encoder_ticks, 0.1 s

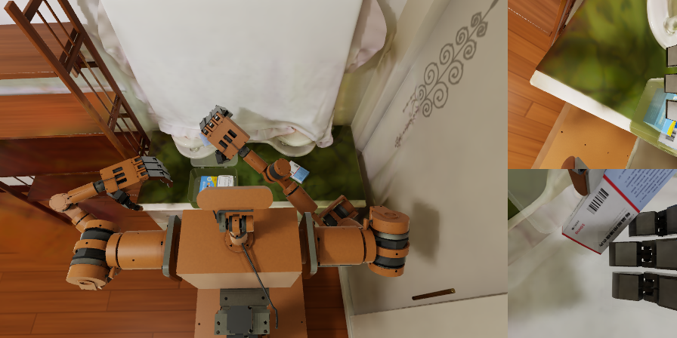R joints 132 -98 -129 -75 -52 -9 36, 550 105 246, 59 -9 -81, -80 7 -59, 39, tips -131 -51 134, -157 -112 126, -112 -123 127, -90 -148 114. L joints -82 -71 -148 103 -113 -113 -115, 300 427 151, -21 9 -97, 94 -25 -23, 115, tips -132 40 142, -207 171 112, -182 200 111, -151 224 101. Camera -197 -43 1270, 48 1 -87, -2 -100 -2
3550,933,577,1191,1453,1943,2453,39,-131,-51,134,-157,-112,126,-112,-123,127,-90,-148,114,1111,1240,360,3220,759,765,745,115,-132,40,142,-207,171,112,-182,200,111,-151,224,101

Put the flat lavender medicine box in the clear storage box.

3601,915,573,1250,1406,1805,2530,37,-132,-51,134,-157,-112,126,-112,-123,127,-89,-148,114,1111,1240,360,3220,759,765,745,114,-132,40,142,-207,171,112,-182,200,111,-151,224,101
